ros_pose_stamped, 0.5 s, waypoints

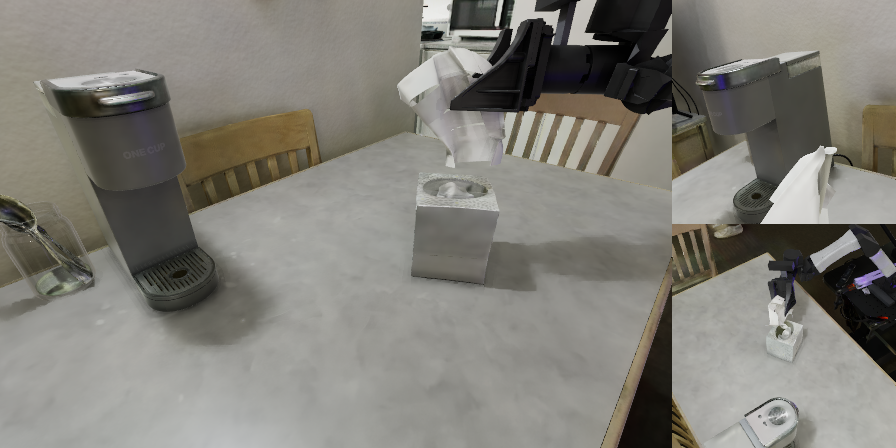R 604 -28 248, 76 65 4, 64 -74 -18, 39. Camera 373 424 360, 62 -59 -52, -70 -71 -4
pose: {position: {x: 0.6045, y: -0.0282, z: 0.2482}, orientation: {x: -0.669, y: -0.179, z: -0.651, w: 0.310}}
gripper: {position: 0.0391}

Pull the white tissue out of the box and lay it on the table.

pose: {position: {x: 0.6059, y: -0.0324, z: 0.2462}, orientation: {x: -0.674, y: -0.175, z: -0.646, w: 0.311}}
gripper: {position: 0.0370}
